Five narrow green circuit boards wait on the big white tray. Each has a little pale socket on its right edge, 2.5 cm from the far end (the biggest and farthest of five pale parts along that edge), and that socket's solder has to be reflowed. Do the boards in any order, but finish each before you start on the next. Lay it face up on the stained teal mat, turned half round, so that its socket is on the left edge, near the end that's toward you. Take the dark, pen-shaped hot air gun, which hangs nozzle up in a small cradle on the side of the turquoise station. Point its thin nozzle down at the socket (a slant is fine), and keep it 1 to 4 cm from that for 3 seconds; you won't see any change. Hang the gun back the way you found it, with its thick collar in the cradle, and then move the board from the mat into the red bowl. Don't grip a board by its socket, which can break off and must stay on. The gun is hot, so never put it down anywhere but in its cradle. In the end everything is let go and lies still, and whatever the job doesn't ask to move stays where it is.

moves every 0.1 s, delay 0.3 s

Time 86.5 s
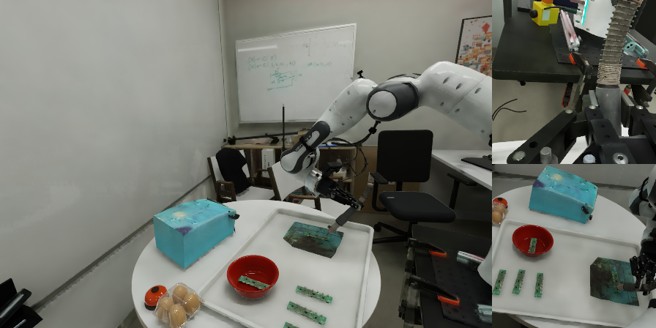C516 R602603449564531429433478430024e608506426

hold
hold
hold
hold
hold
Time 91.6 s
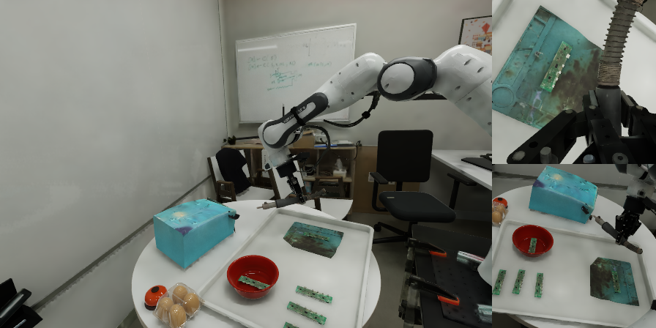C516 R550605467536587468496466406024e608494418

R459504512503487523490
R459505511502487523490
R458505511502487523490
R457507511502487523490
R456509512502487524490
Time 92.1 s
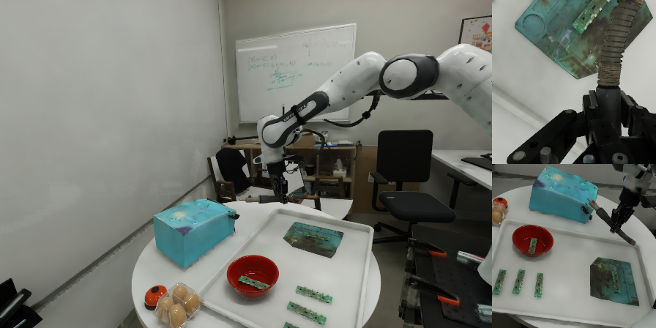C516 R533607474515597480521477405024e608493419

R455512513502487524490
R455515514502487524490
R454517516502488523490
R453517517503488523490
R450517518503488524490
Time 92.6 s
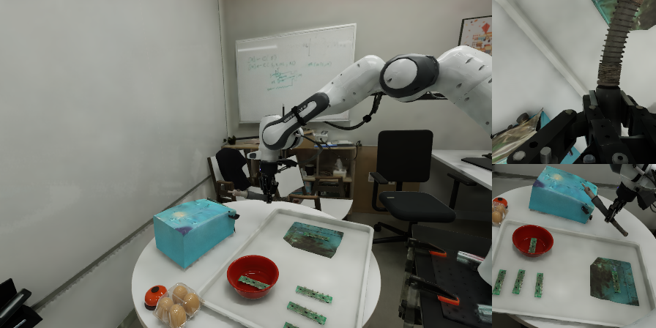C516 R516607479490599487541492409024e610495421

R448516520503487524490
R447516521503487524490
R447517523503488525490
R457522519502491521490
R467528516502493518490
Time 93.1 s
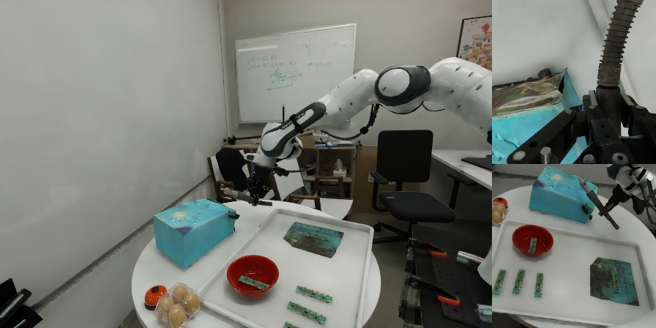C516 R500611483466593489555510417024e610503426

R480531511501496512490
R488531508501498508490
R492530506501499505490
R494528506501499504490
R494521506500500503490
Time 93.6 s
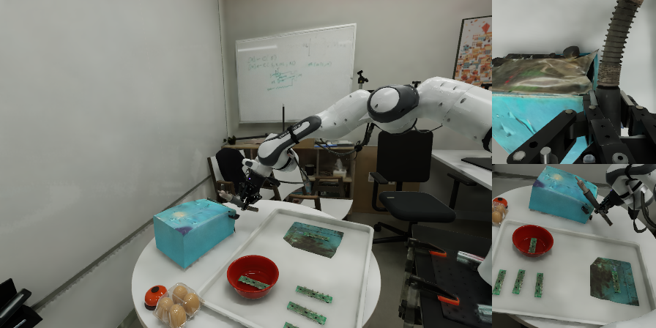C516 R489618486450586488561524424024e609516431

R495521506502500502490
R495520507503500501490
R495518506503500500490
R496519507504499499490
R497519508505499499490
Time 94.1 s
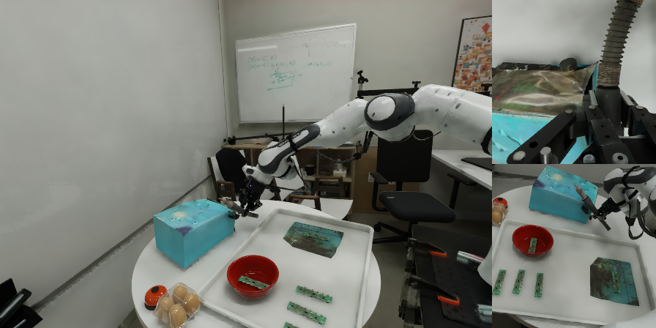C516 R489625487449585488561526425024e608522432

R498519509505500498490
R499518509505500498490
R500518509504500498490
R501518510504500499490
R502517510503500499490
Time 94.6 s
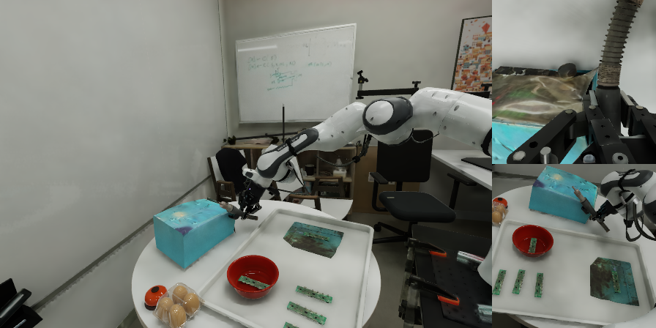C516 R488629487450586490561527426024e607524431

R502516510503500499490
R501514509
R500512507
R500511506
R500510506
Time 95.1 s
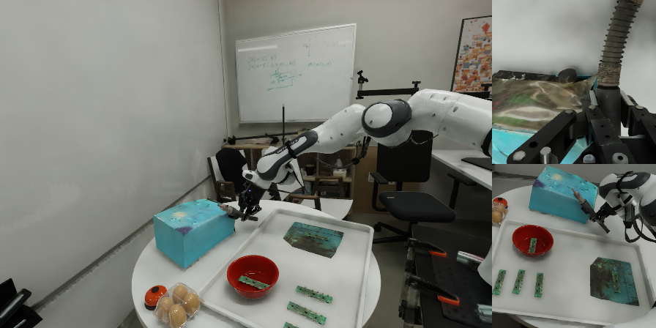C516 R488630488450586491561528426024e606526430

R499509505
R499506503
R498503502
hold
hold
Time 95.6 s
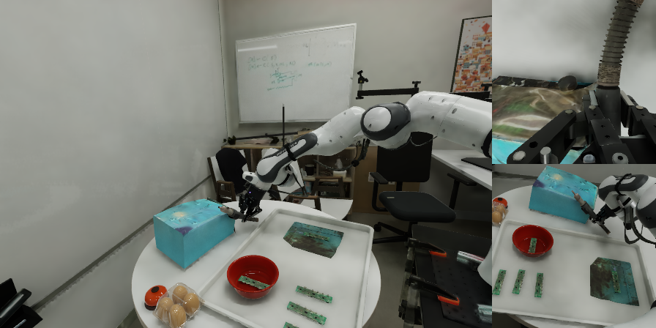C516 R489633489451587492562528426024e606528430

hold
hold
hold
R501499499499501500520
R501499499499501500520
R501499499499501500520
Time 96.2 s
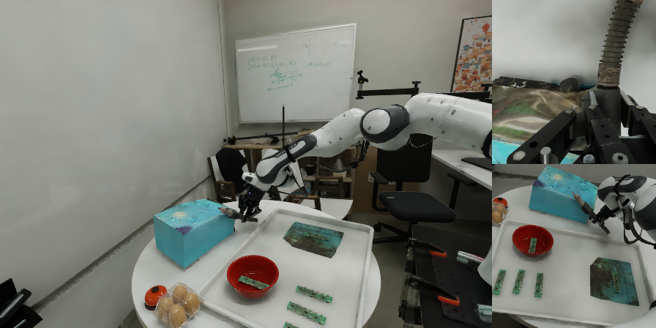C516 R488633490451587493562529427024e605529430

R501500499499501500511
R501500498
R501500498
R508489499
R514478500
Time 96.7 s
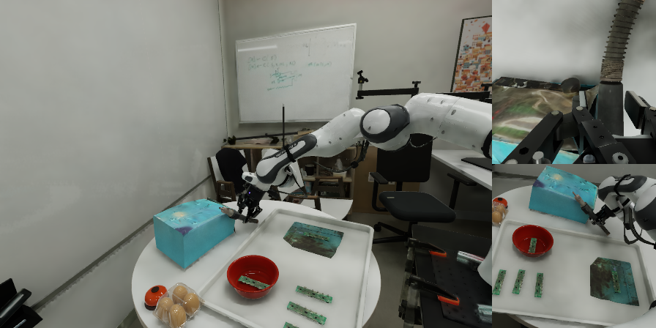C516 R488633490450587493562529427044e605529430

R525469500499502498500
R535463497499504497500
R546470491497510494500
R555481484496515492500
R561493478495518490500
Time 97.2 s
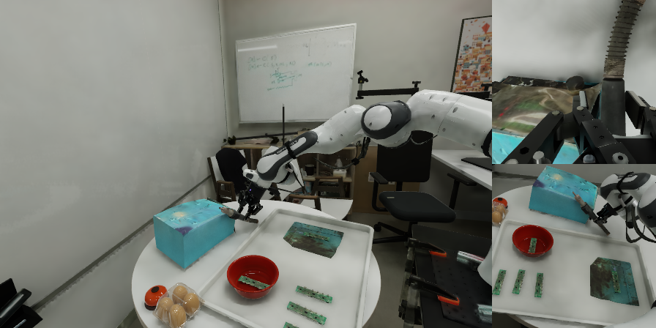C516 R490629492450586494560530426044e607525430

R564500476495521489500
R565503475495522488500
R565502475495523488500
R563501475495523488500
R562500476495523488500
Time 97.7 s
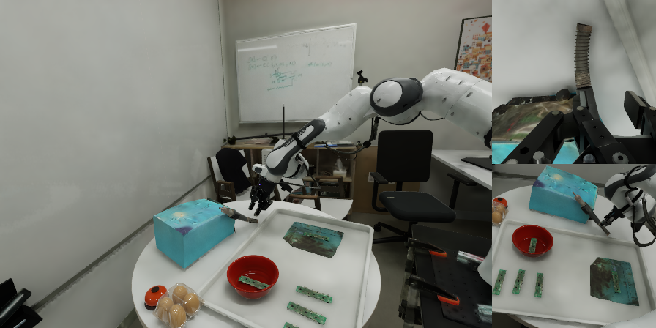C516 R504625490455589499545521413044e611508430

R561499476495523488500
R560499476495523489500
R559499476496523489500
R559500476496523489500
R558501476496523490500
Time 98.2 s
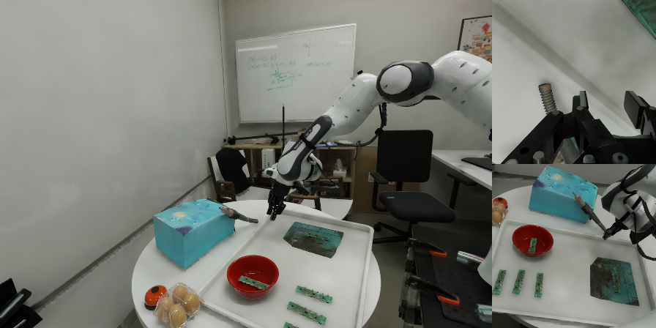C516 R523629484468595503519510402044e611497423

R558501475495523490500
R557501475495523490500
R557501475495523490500
R543499478496516493500
R540499478495515493500
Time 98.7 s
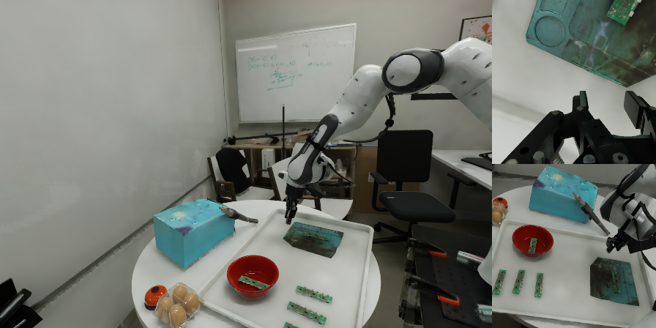C516 R541631479482598505490504401044e609489416

R537498479495514493500
R537499479495513493500
R529498481495510495500
R526498481495508496500
R524497482496507496500
